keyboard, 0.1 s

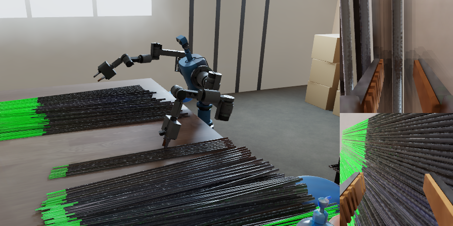R -601 609 2509, -80 58 -12, 50 77 41, 45. L -26 742 1527, -29 95 -10, -35 0 94, 23. Base. Camera 770, 0 34 94, 100 0 0

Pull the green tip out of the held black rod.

L> f2 x1
